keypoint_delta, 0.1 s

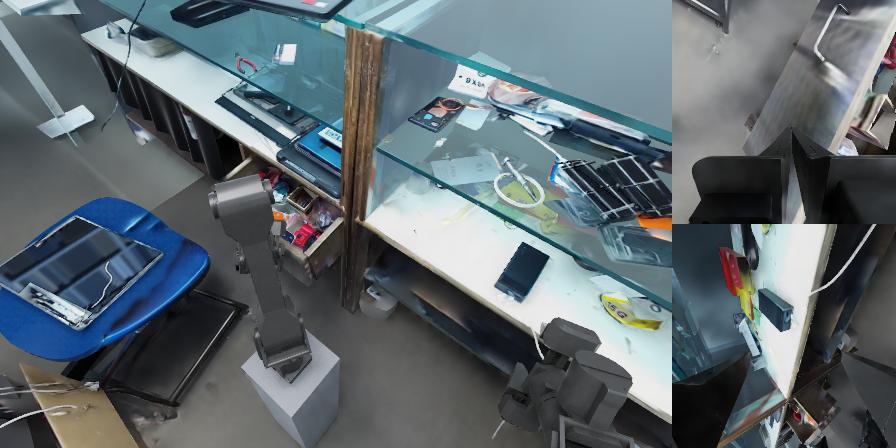R 331 605 210, 25 55 79, -29 83 -48, 84. L -153 818 526, 5 84 55, 7 -55 83, 0. Camera 1126, 0 79 62, 100 0 0

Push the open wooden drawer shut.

R500500500501496502499503498 L508501509501500500501500500
